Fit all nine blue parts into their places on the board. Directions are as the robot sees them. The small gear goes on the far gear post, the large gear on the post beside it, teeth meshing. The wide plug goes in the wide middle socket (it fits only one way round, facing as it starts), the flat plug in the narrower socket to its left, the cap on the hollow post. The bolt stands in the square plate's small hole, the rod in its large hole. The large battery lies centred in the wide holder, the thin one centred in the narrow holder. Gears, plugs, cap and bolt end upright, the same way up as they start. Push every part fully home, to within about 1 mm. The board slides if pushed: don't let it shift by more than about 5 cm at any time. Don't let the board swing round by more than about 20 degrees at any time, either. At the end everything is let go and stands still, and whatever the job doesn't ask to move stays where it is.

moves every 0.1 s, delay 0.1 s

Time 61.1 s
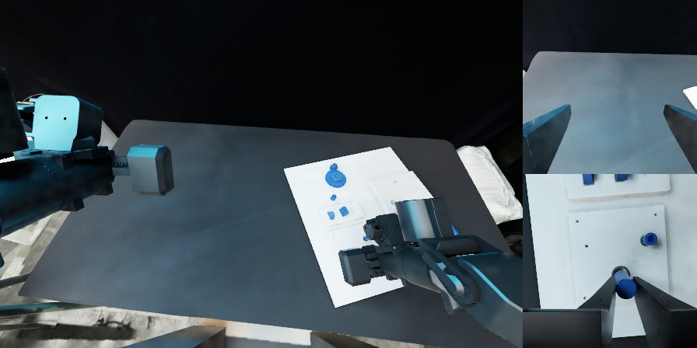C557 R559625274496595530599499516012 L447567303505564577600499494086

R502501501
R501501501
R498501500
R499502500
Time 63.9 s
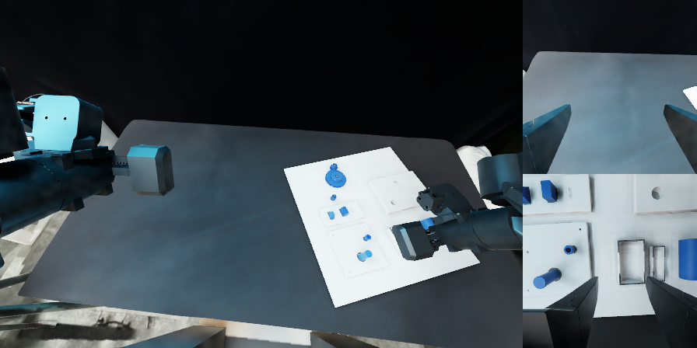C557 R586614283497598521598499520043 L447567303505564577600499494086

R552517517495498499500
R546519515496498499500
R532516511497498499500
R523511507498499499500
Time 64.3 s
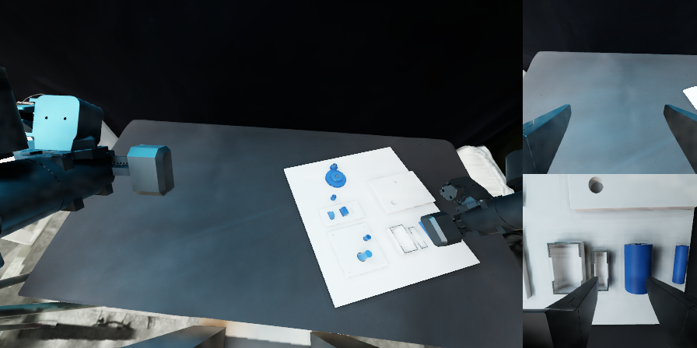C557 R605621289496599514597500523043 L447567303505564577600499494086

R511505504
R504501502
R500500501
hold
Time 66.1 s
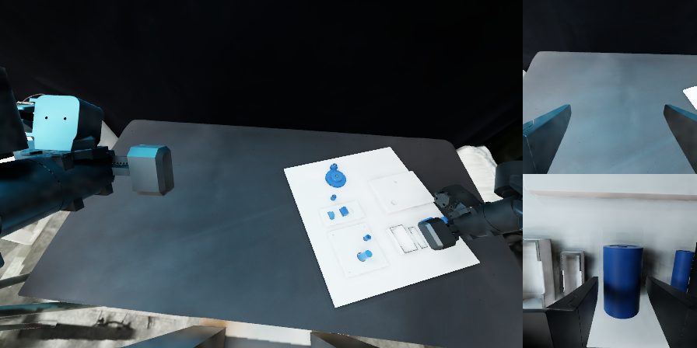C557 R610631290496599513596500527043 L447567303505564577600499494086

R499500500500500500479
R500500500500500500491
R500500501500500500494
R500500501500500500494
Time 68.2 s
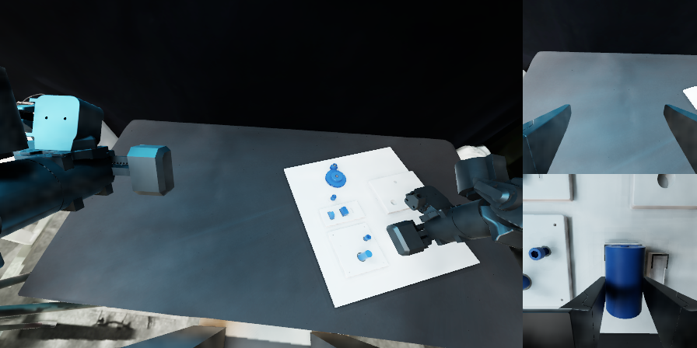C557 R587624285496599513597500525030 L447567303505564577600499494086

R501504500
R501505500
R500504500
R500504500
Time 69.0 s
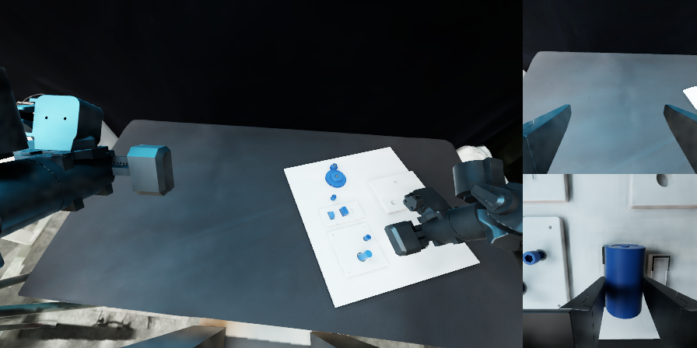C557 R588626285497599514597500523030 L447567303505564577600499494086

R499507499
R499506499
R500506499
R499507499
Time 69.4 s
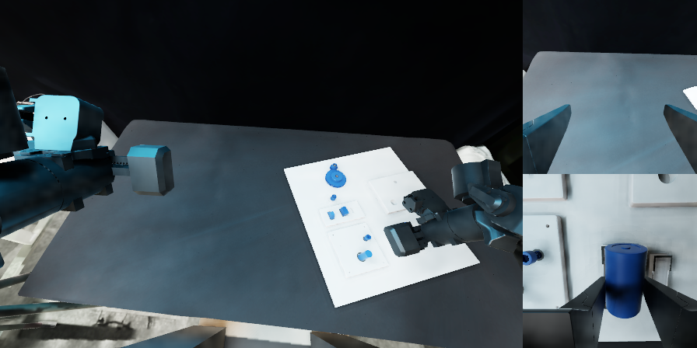C557 R588627285497599514597500523030 L447567303505564577600499494086

R500507498
R500505499
R499503500
R499503499
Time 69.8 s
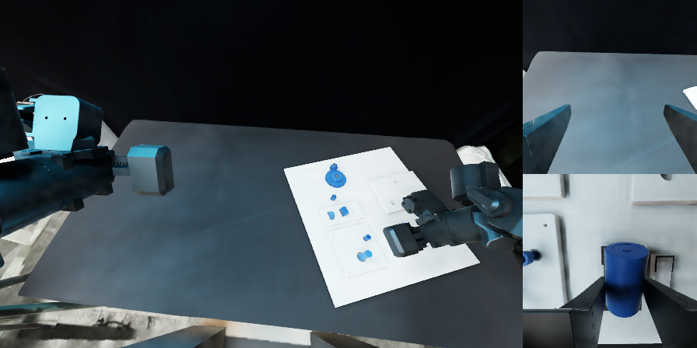C557 R588628285497599514597500523030 L447567303505564577600499494086

R499503499
R500503499
R500503499
R499503499
R499503499
R499503499
R500503499
R499503499
R500503500
R500503499
R500503500
R499503499
R500500499
R500497500
R499499500
R500501500
R499502500
R499502500
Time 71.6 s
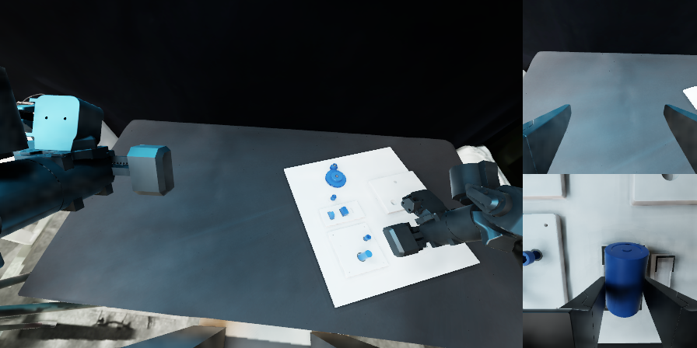C557 R588628285497599513597500523030 L447567303505564577600499494086

R500502500
R502503499
R500503499
R499504500
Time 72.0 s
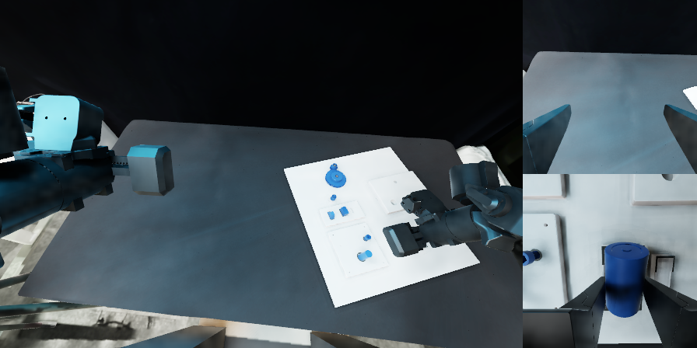C557 R588628285497599514597500523030 L447567303505564577600499494086

R499504500
R500503499
R500503499
R500502500
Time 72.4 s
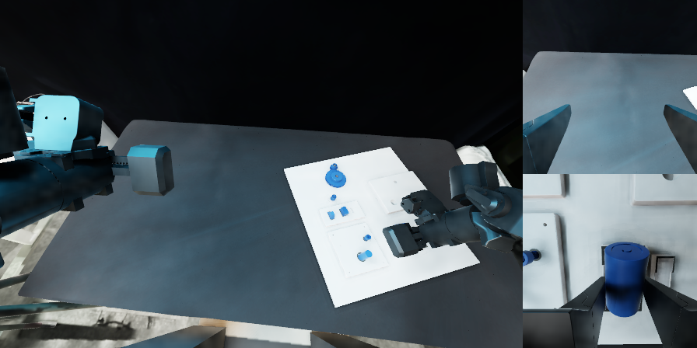C557 R588629285497599514597500524030 L447567303505564577600499494086

R499503499
R500503499
R500503499
R500502500
R499503499
R500502499
R500502500
R500503500
R500502500
R500499500
R500497500
R500499501
R500501500
R499502500
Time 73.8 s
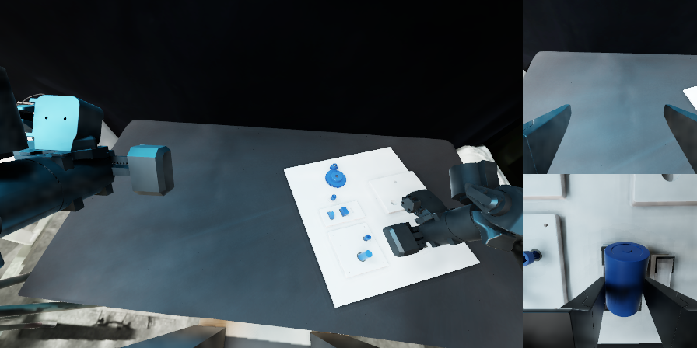C557 R588628285497599513597500524030 L447567303505564577600499494086

R499503500
R500502500
R501503499
R500503499
R499503500
R499503500
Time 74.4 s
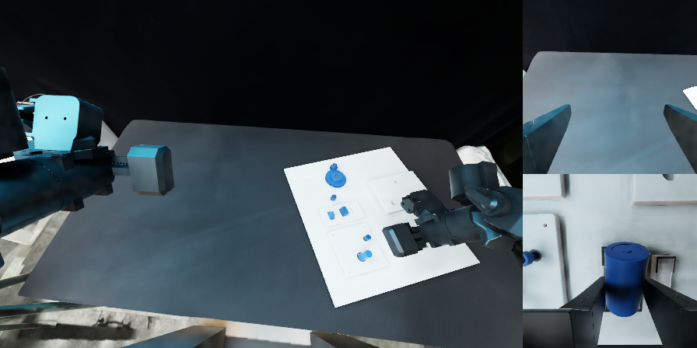C557 R588629285497599514597500523030 L447567303505564577600499494086

R499503499
R499502499
R500502500
R499503499
hold
R500502500
R500502499
hold
R500502500
R499502500
R500502500
R500502500
R500501499499501500514
R500499499499501500510
R500499500500500500505
R500499500500500500495
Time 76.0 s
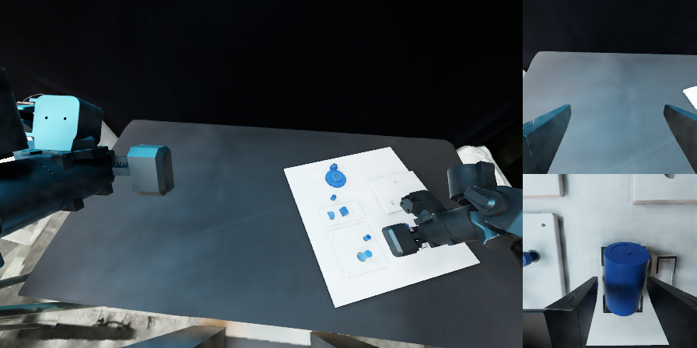C557 R588629285497599513597500523039 L447567303505564577600499494086

R500493499
R500486500
R502482501
R504482501
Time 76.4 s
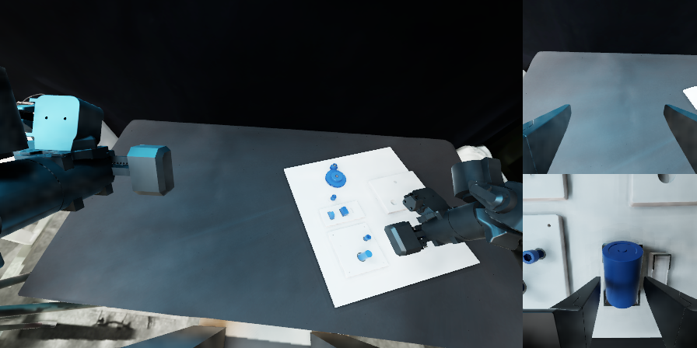C557 R588626285497599513597500523039 L447567303505564577600499494086

R518489504
R533496508499500499500
R548501512
R555502514499499499500
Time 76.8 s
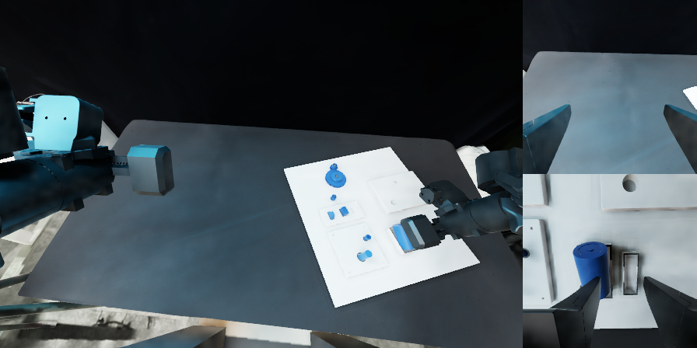C557 R597622288497599512597500523039 L447567303505564577600499494086

R557508515
R555511515498499499500
R541511511
R528508507
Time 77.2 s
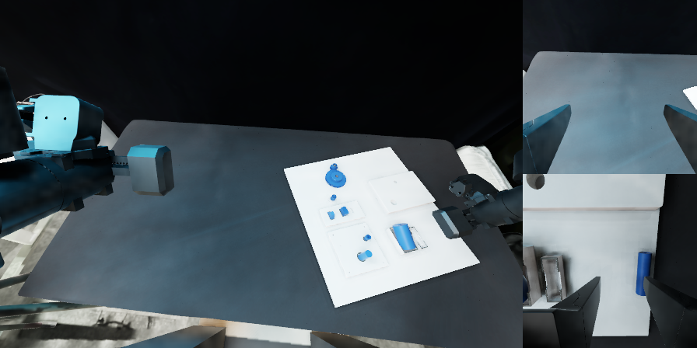C557 R618626294498599510597500524039 L447567303505564577600499494086

R513504503
R504501501
hold
hold
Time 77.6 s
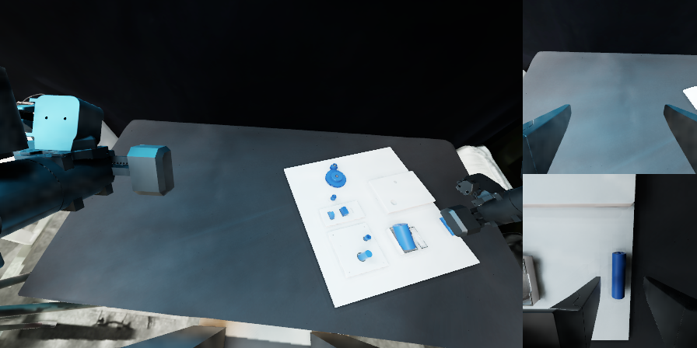C557 R623628295498600510597500524039 L447567303505564577600499494086

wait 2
R500503499500500500490
R500505498500500500490
R500508498
R501511499
R500510499
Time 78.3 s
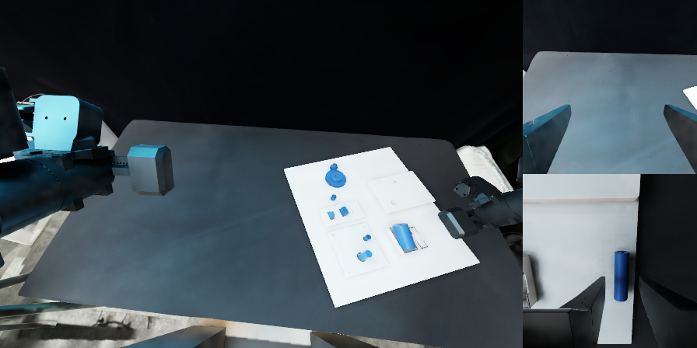C557 R623630294498600509597500524029 L447567303505564577600499494086

R500508500
R500504501
hold
hold
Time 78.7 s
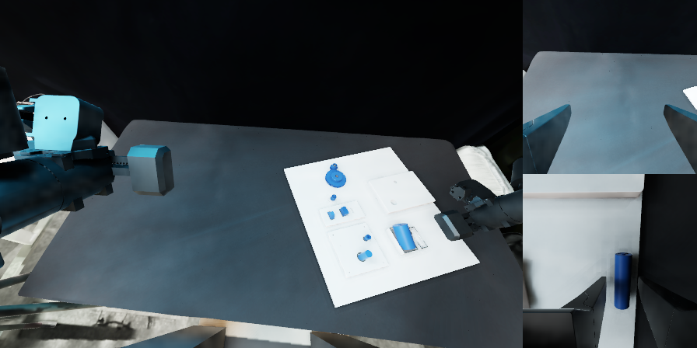C557 R623633294498600510597500524029 L447567303505564577600499494086

hold
hold
R501499500500501500478
R500500500500501500478
R500500500500500500491
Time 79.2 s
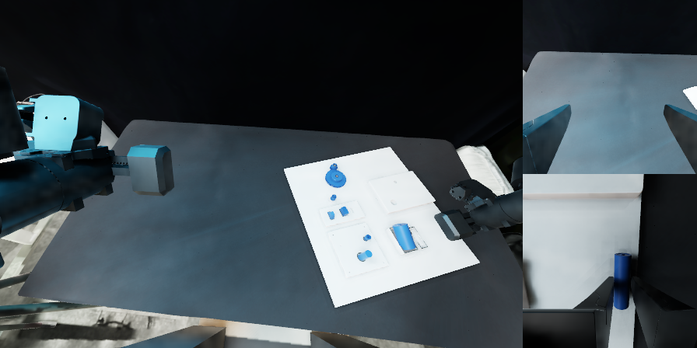C557 R623633294498600510597500524013 L447567303505564577600499494086

hold
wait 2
R490494497500500500504
R480488493
R464484488
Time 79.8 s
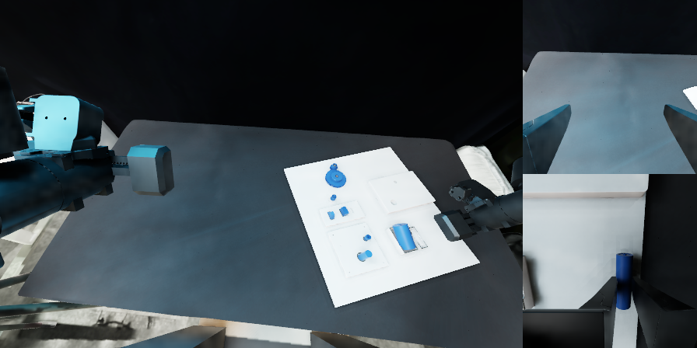C557 R621631293498600510597500524011 L447567303505564577600499494086

R454484486
R452494486
R455502487
R472506491
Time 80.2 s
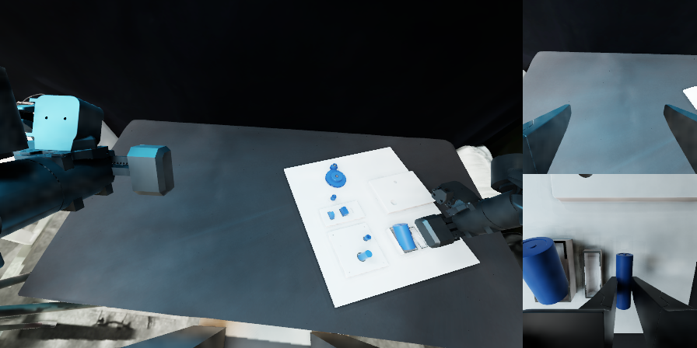C557 R604627288498600510597500524011 L447567303505564577600499494086

R486505496
R497503499
hold
hold
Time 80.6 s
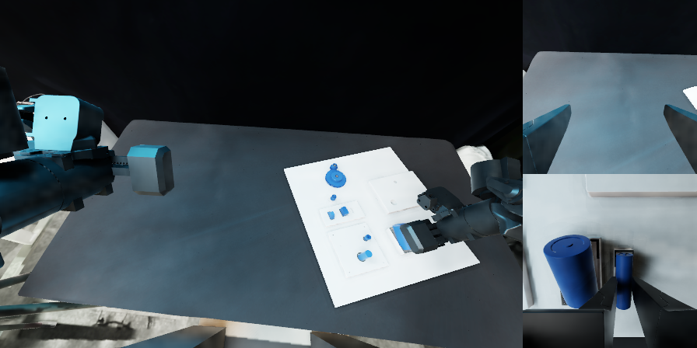C557 R598629286498600510597500524011 L447567303505564577600499494086

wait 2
R501501500
R503501500
R501503500
R500505500
R500504500
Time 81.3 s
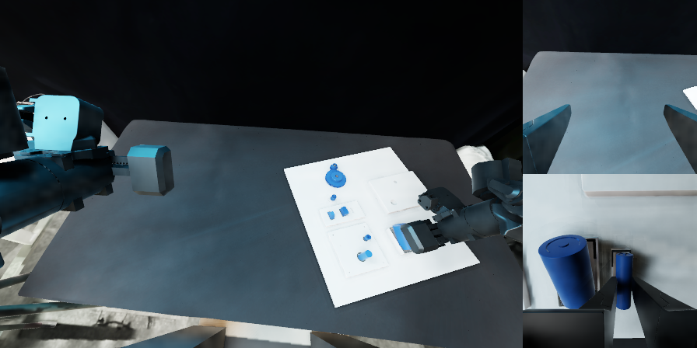C557 R599629286498599510597499524011 L447567303505564577600499494086

R500504500
R500504500
R500505499
R500504499
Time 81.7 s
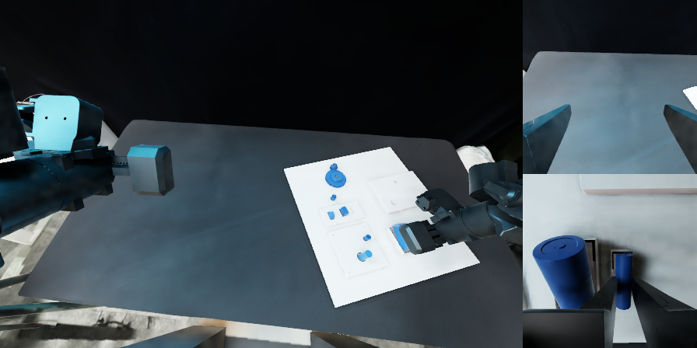C557 R598631286498599510597499524011 L447567303505564577600499494086

R500503500
hold
hold
hold
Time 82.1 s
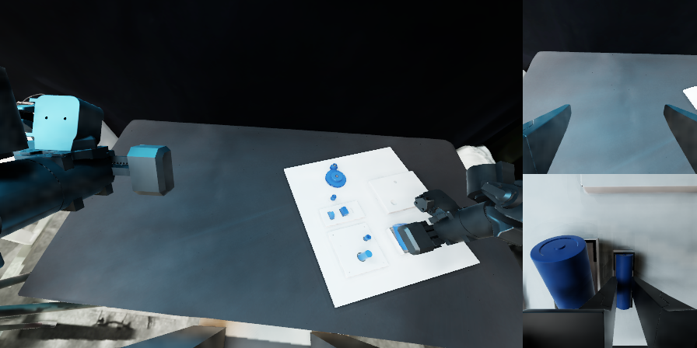C557 R598631286498599510597500524011 L447567303505564577600499494086

hold
R500500500500499501514
R500500500500499501510
R501500500500500500505
R499500500500500500495
R499492499
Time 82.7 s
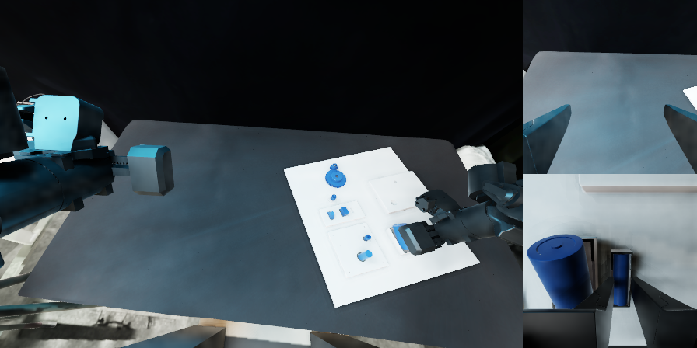C557 R599631286498599510597500525018 L447567303505564577600499494086

R500484499
R499470498501501500500
R498460498
R493457491509504501500
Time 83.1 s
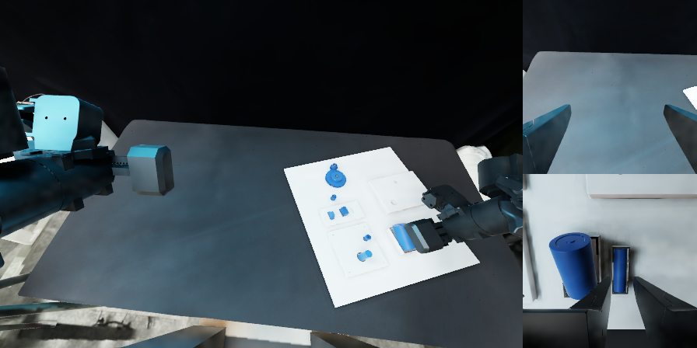C557 R598623286498599510597500524020 L447567303505564577600499494086

R489458484515508502500
R484471478521512502500
R482481476524514502500
R481493475525513503500
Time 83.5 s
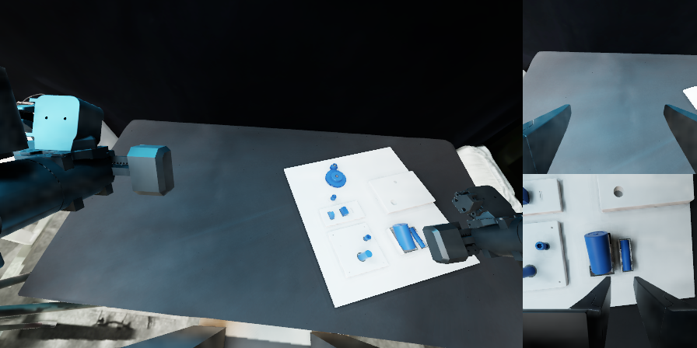C557 R594609279499595532599497511020 L447567303505564577600499494086

R482497476524513503500
R486500482518510502500
R491499488513507501500
R496499494506503500500
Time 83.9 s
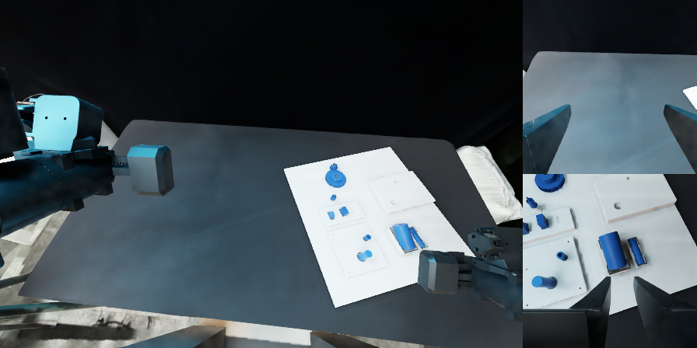C557 R588608271504581558600499493020 L447567303505564577600499494086

R498500498
hold
hold
hold
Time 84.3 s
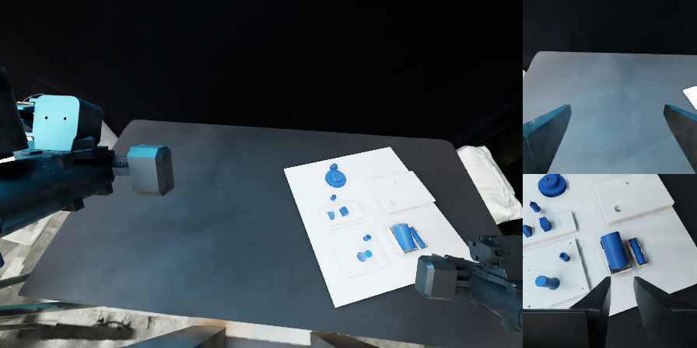C557 R587608270505579561600499492020 L447567303505564577600499494086

hold
R501504508498494500526
R502508516496489499526
R503515526493482499514
R503520532491477499500
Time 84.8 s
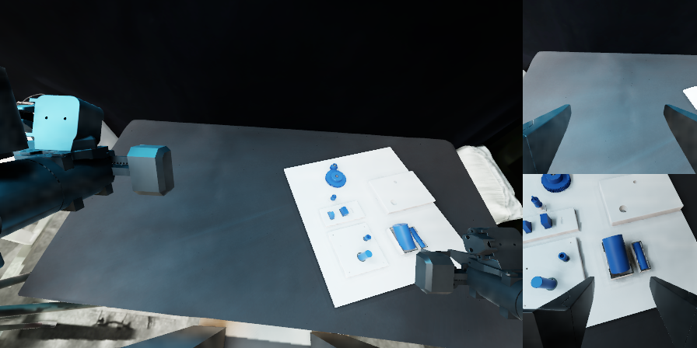C557 R587610274500582557600499502048 L447567303505564577600499494086

R503522527493481499500
R501523518495487499500
R501518509497495500500
R500512504
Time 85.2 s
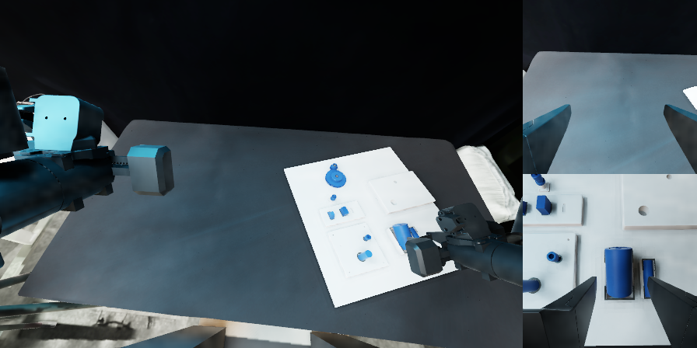C557 R588619283488587548597500525046 L447567303505564577600499494086

R499506501
R500502500
hold
hold
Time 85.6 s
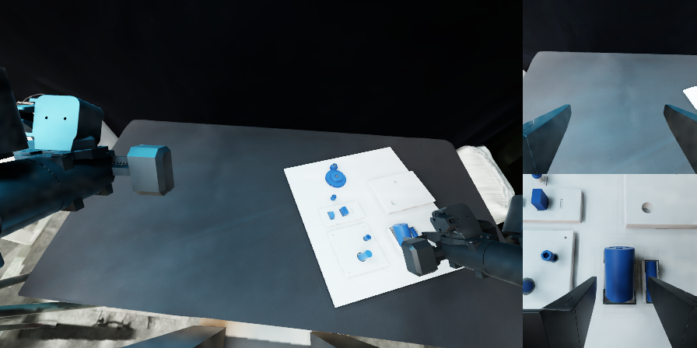C557 R588621284488587548597500526046 L447567303505564577600499494086

R500504501
R499506502
R499506502
R499505502
R499505502
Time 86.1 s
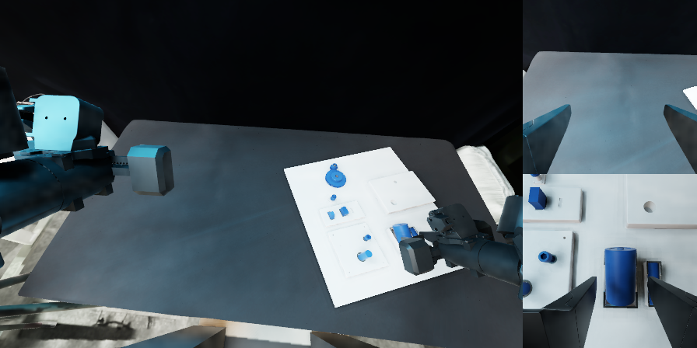C557 R588623284487587548597500526046 L447567303505564577600499494086

R499505502
R500506502
R500505502
R499504501
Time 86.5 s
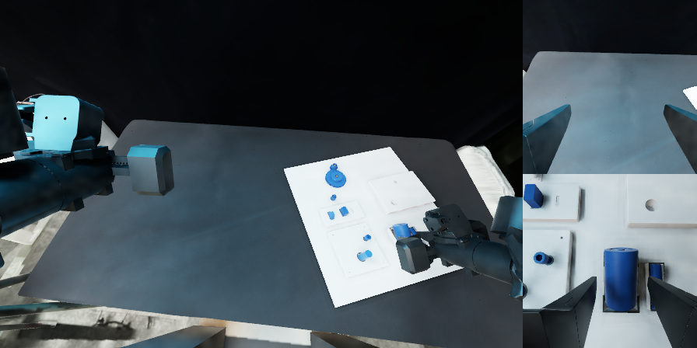C557 R588625285487587548597500526046 L447567303505564577600499494086

R499504501
R500504501
R500505501
R499505502
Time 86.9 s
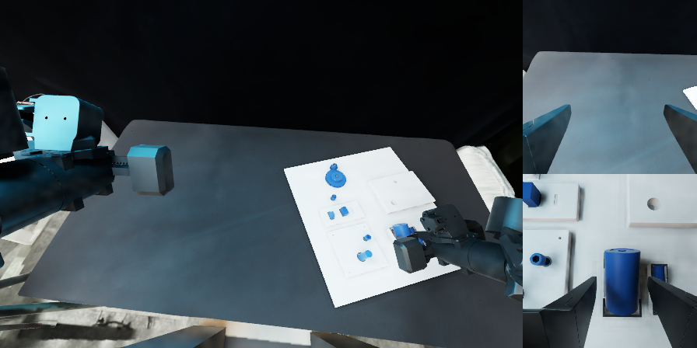C557 R587626285487587548597500526046 L447567303505564577600499494086

R500504502
R500504501
R500504501
R499503501
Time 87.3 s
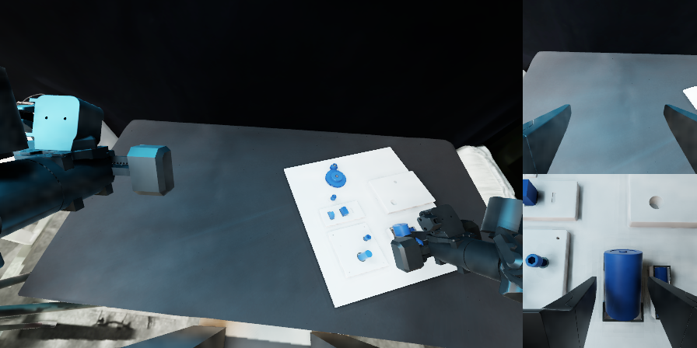C557 R587628286487587548597500526046 L447567303505564577600499494086

hold
hold
hold
hold
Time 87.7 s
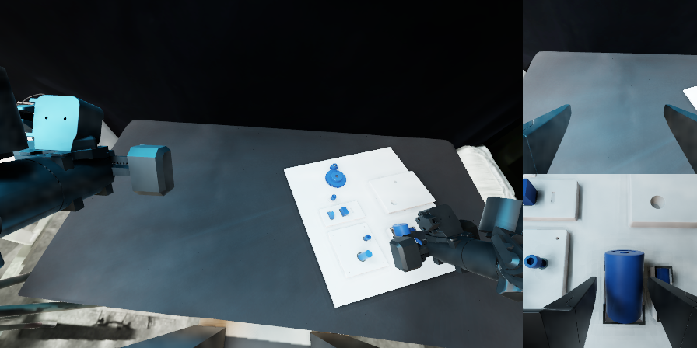C557 R587628286487587548597500526046 L447567303505564577600499494086

R501500500500500499477
R500501500500500499477
R501501500500500500489
R500500500500500500493
